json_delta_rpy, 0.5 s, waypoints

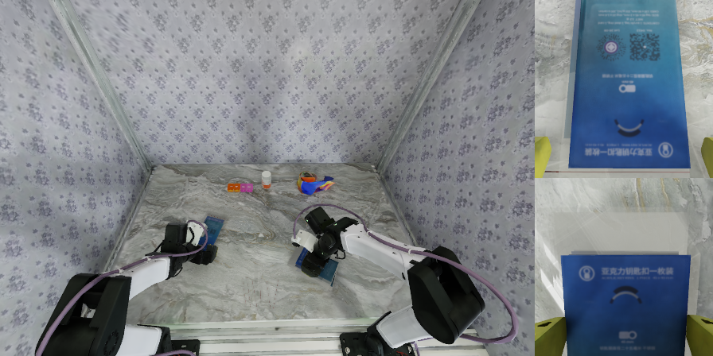R 245 -154 44, 10 16 -98, 84 -54 -1, 75. L 317 248 18, 58 -20 -79, -30 -95 2, 92. Camera -76 25 811, 68 -3 -73, -3 -100 1

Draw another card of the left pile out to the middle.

{"right": {"position": {"x": -2.0, "y": 0.1, "z": -10.0}, "rotation": {"roll": 0.0, "pitch": -0.3, "yaw": -0.1}, "grip": 0.70}, "left": {"position": {"x": 7.9, "y": -2.3, "z": 0.0}, "rotation": {"roll": 0.0, "pitch": -1.9, "yaw": 0.4}, "grip": 1.00}}
